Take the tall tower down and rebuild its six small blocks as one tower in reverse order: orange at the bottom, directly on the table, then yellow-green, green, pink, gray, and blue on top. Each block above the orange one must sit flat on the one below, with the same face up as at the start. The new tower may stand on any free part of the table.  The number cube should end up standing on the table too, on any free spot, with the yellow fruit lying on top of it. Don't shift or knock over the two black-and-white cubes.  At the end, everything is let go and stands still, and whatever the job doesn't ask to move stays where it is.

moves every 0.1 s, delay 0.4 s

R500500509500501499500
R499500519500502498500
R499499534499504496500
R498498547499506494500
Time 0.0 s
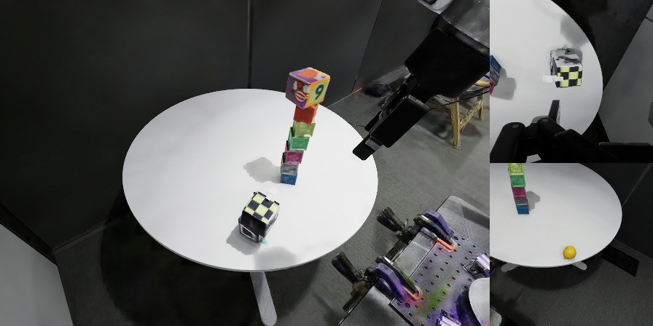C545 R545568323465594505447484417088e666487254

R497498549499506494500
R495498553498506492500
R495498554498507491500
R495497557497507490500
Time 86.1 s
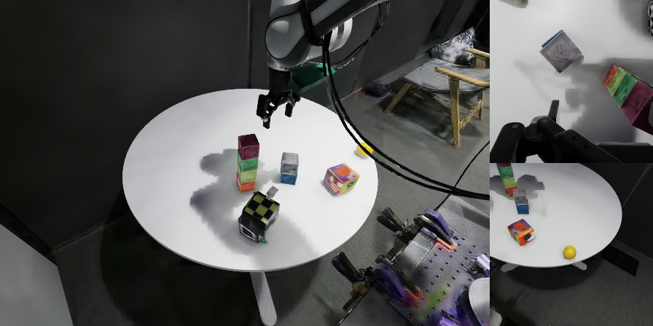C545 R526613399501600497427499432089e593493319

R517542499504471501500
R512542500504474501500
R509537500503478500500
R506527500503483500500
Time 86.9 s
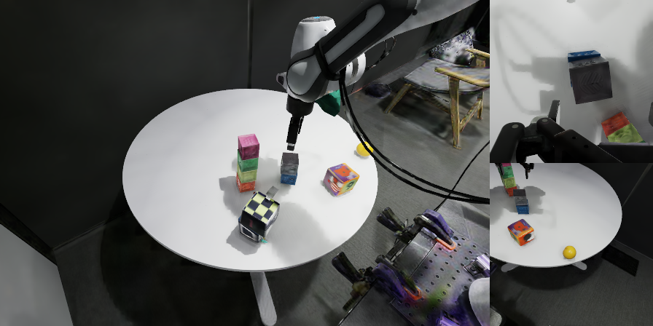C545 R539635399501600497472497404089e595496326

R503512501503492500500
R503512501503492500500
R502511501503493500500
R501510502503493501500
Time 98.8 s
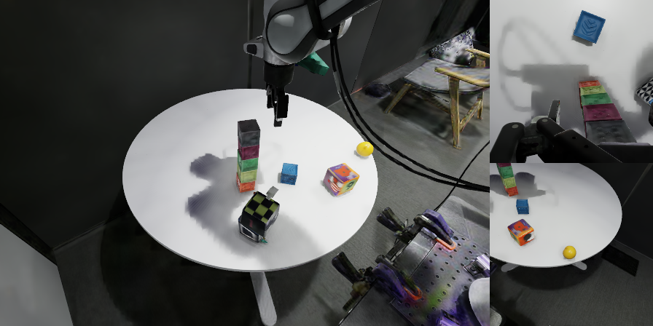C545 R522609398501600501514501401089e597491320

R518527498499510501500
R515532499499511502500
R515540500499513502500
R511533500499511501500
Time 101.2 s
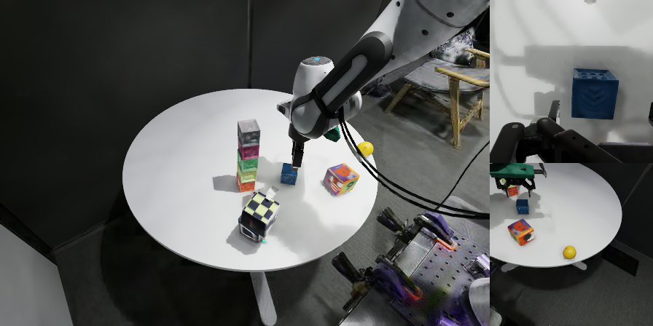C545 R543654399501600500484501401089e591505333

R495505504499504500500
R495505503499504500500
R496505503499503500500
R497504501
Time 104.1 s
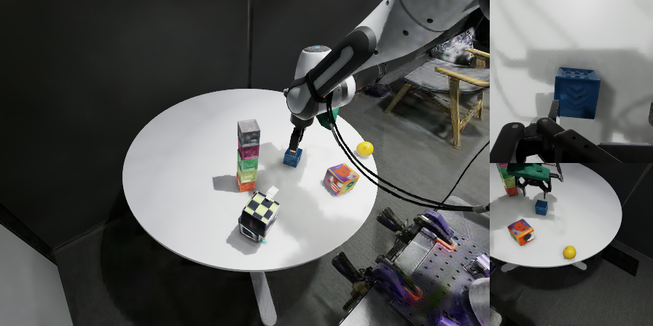C545 R547653417501600500460500408089e591512338

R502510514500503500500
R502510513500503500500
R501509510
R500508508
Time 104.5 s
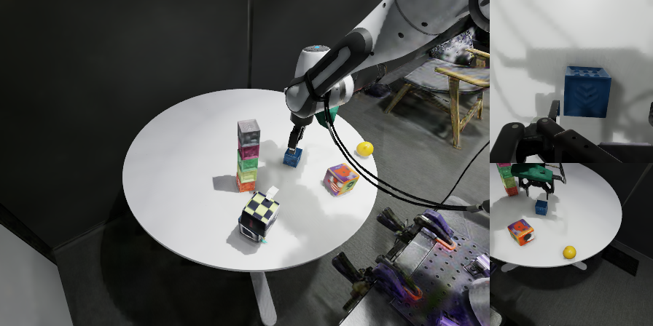C545 R547654420500600500457500410089e591514340

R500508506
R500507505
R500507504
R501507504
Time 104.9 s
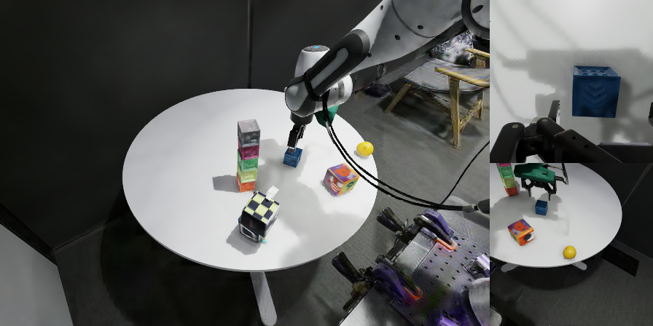C545 R547655422501600500456501410089e591515341

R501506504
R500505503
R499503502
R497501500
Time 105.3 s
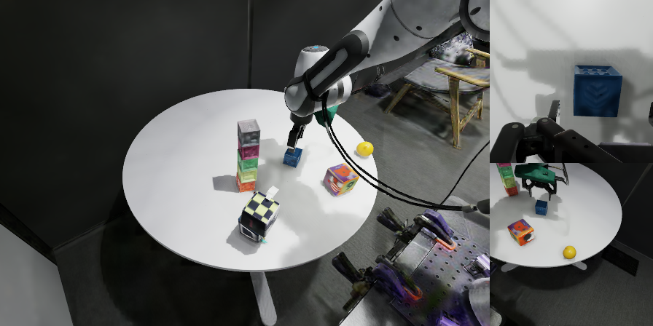C545 R548656422501600500455501411089e591516341

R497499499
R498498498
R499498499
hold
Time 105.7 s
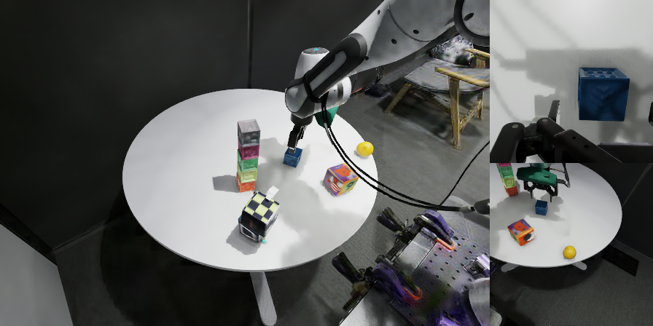C545 R548657423501600500455501411089e591518342

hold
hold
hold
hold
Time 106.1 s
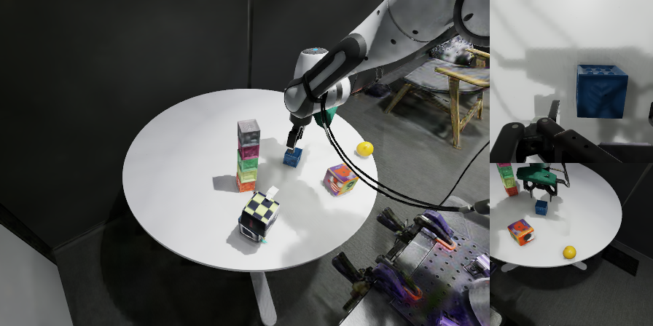C545 R547657423500600500455500411089e591518342

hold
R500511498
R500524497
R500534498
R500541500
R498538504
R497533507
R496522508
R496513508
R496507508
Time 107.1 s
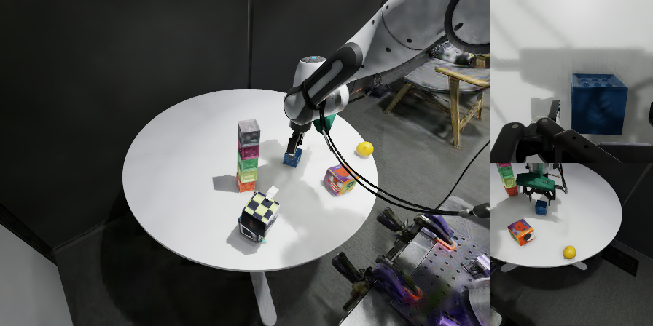C545 R548665421501600498455499411089e590522344

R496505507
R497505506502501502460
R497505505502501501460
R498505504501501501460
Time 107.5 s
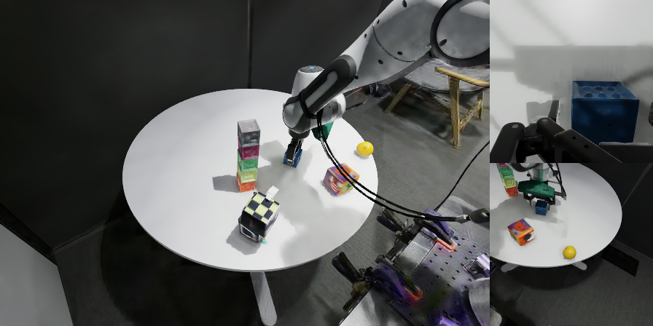C545 R548670421501600498455499411089e589526345

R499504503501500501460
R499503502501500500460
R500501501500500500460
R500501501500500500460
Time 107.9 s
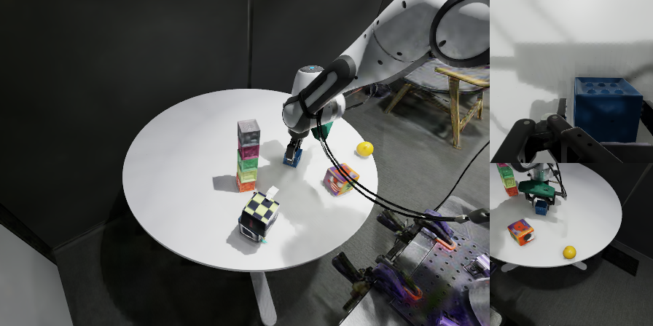C545 R548670422501600499455500411071e589526345

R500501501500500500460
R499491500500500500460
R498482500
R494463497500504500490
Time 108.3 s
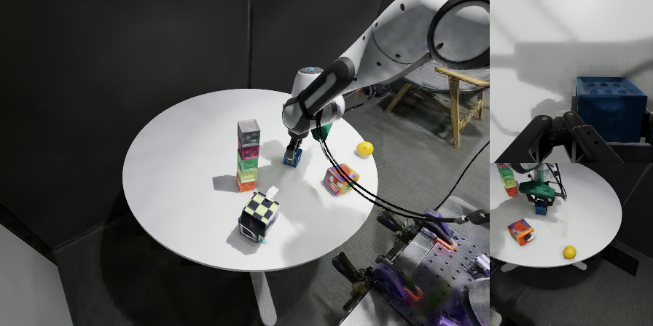C545 R547671422500600500454500411054e589527346

R491445492500508500490
R487426485499512499490
R487415476498515498490
R495432474497512498490
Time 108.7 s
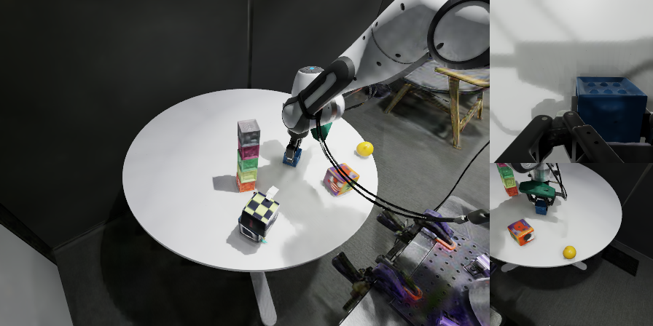C545 R547669424500600501454500411054e589525345

R497432471497513497490
R498433469497516497490
R495427468497520497490
R490420465497522497490
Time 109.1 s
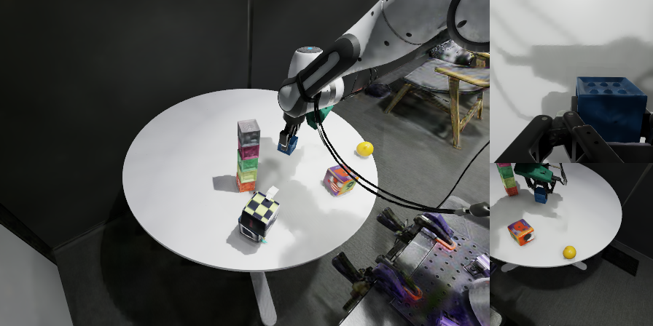C545 R539651424497600502443500418054e589517340

R486417462497523498490
R485418461498523498490
R483422459498523498490
R481426458497523498490
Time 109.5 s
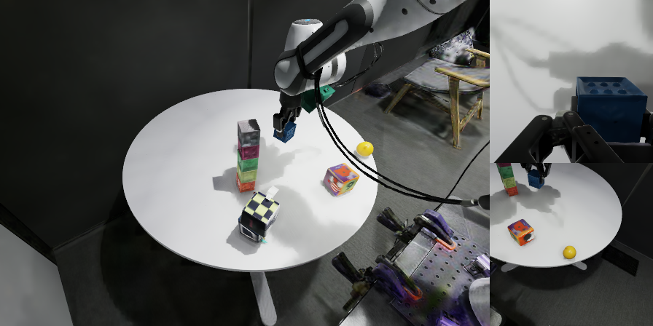C545 R533633420498600502430500429054e589506332

R476434455497522497490
R472439455497522497490
R471459458498518497490
R475476464499515496490
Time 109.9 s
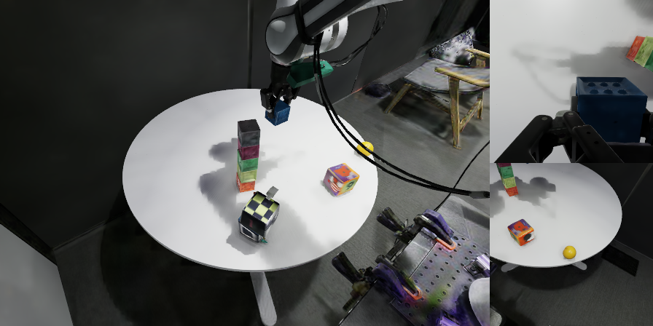C545 R523610412497600502415499447054e590497322

R482491471499511496490
R489497478499509495490
R497498486499506495490
R500501490499505495490
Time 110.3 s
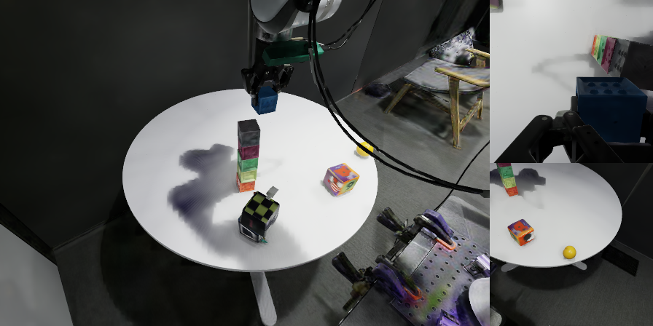C545 R512597401496600501407497462054e591493316

R501504493500504495490
R501505493500503496490
R501505493500502496490
R501504494500502496490
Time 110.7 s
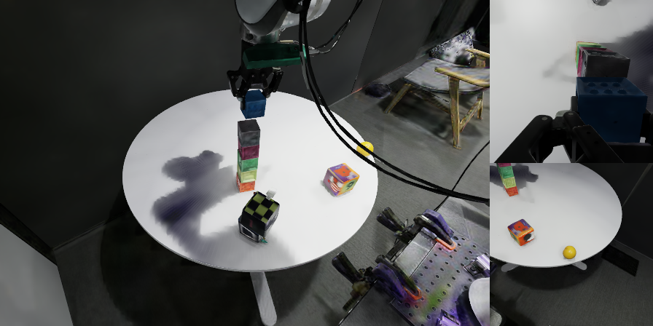C545 R505596394496600500404497471054e588493313

R500504496500502497490
R500504496501502497490
R500503496501502497490
R501502497501502497490
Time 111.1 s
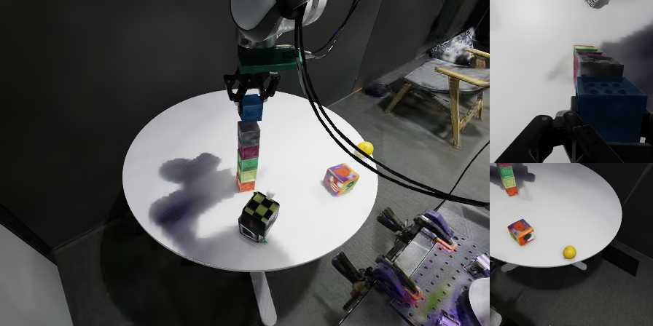C545 R504598392497600499404497473054e587493313

R502500499
R503499500
R504498501
R505498501
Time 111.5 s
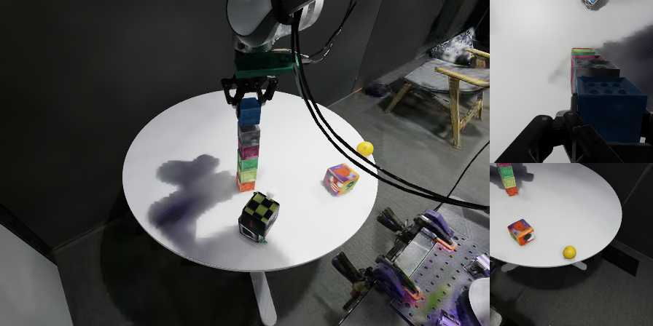C545 R502600391498600499403498475054e586494313

R505498501
R505498501
R505498500
R504498499
R503498499
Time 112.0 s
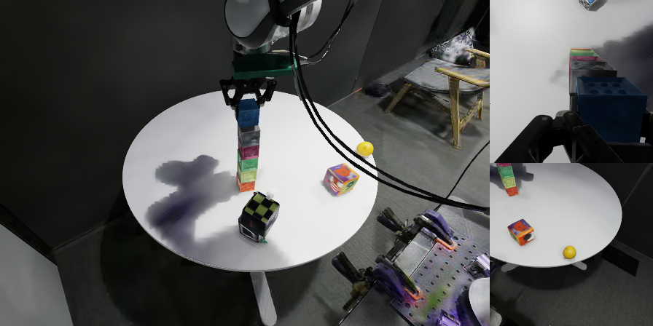C545 R502600391498600499403498476054e586494313

R503499498
R502499498
R502499499
hold
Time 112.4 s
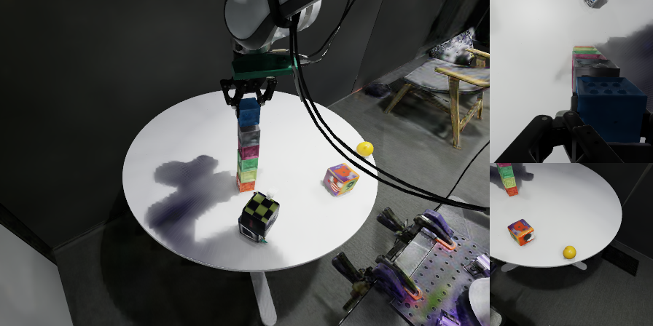C545 R502600391500600501403500476054e585494313

hold
hold
R501504498
R501509497
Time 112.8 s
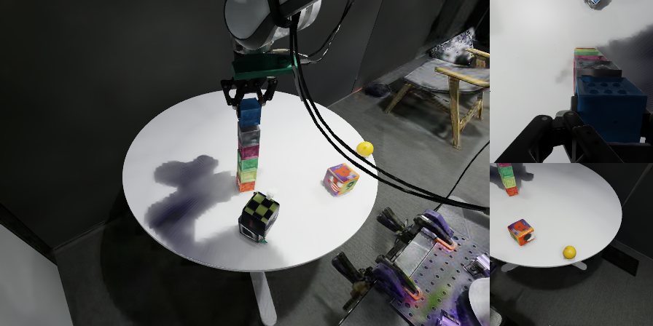C545 R503600391501600500403501476054e585494313

R501512497
R501515497
R501513497
R499511498
R498508499
R498506500
R498506500
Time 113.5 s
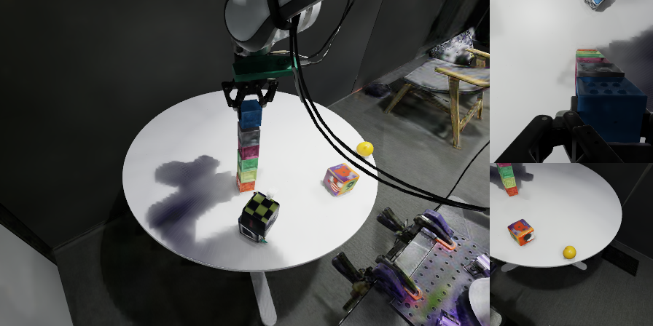C545 R504602390502600500403501476054e585495313

R498506500
R498506500501499502535
R498504499500499502535
R498502499500499501535
R499500499499499501527
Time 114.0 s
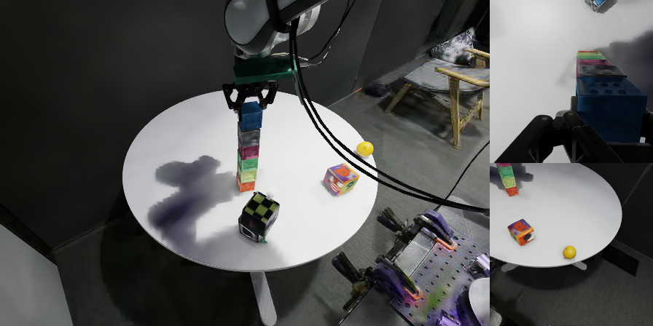C545 R504602390502600500403502476054e585495313

R499500499499500501518
R499500500499500501508
R500500500
hold
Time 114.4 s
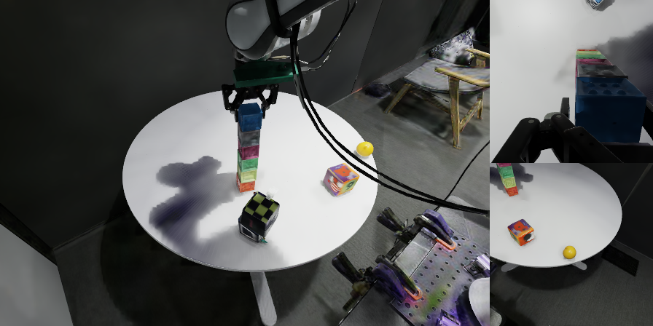C545 R504604390501600500403501476080e585495313

hold
hold
hold
hold
hold
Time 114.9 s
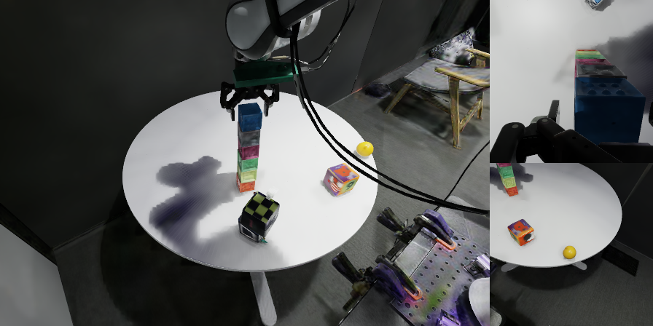C545 R504604390500600500403500476089e585495313

R499490499
R500480499
R503461501
R508444502
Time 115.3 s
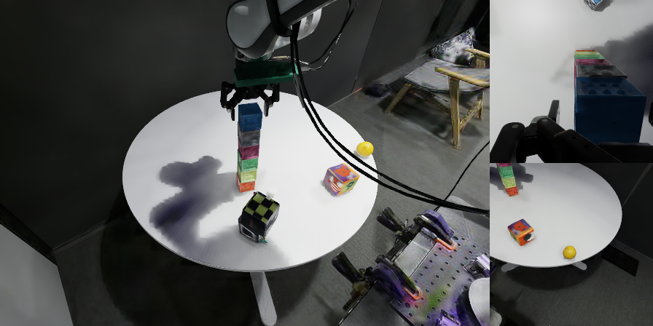C545 R503604390500600500403500476089e586494313

R522444505
R535451509
R545462513500500497500
R539477509500499496500
R543489508500499496500
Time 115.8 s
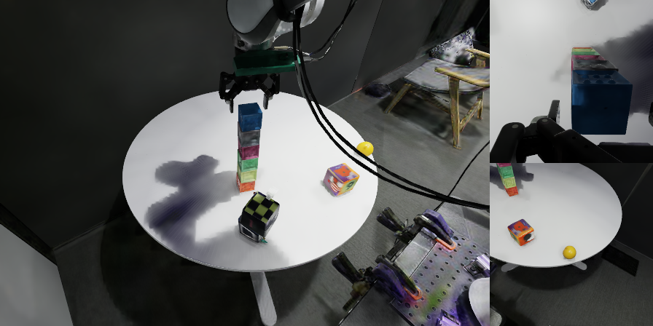C545 R503594391497600500403498476089e588492312

R546497508500499496500
R553500510500500496500
R545499508501500496500
R545501509502500497500
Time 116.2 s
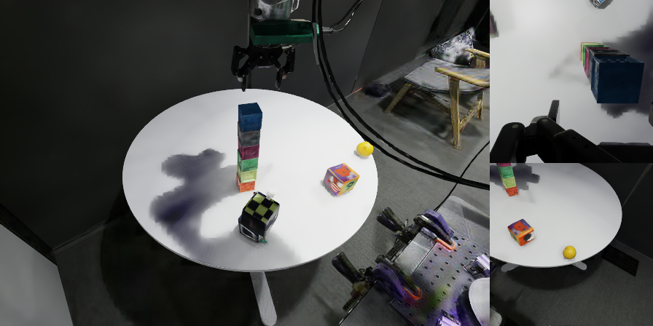C545 R511585395497600500403497476089e594488311

R545505510502499498500
R548509511
R541507509
R542509510
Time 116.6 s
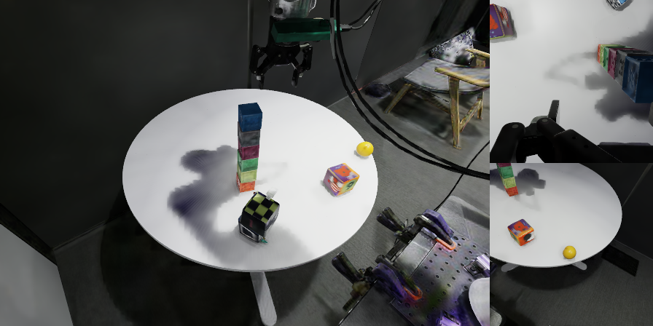C545 R523586399498600498403498476089e598486311

R542511510
R545514511
R538511508
R538512509
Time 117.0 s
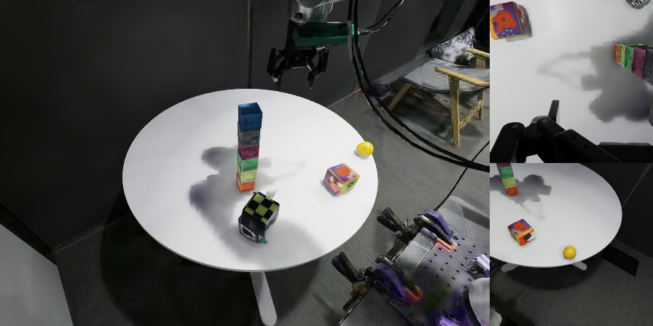C545 R535589403499600498403498476089e602484311

R538514509
R541517510
R535513508
R535515508
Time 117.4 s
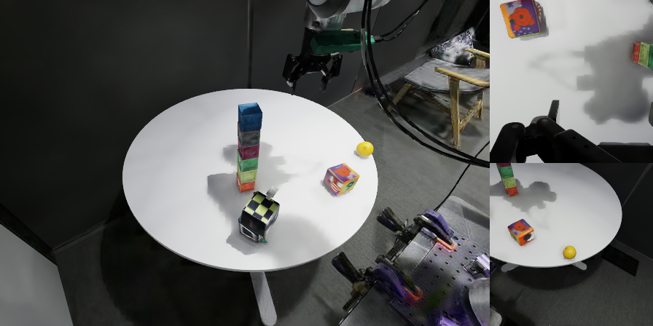C545 R544594406499600499403499476089e604484312

R535517509
R538521511
R531518509
R532521511
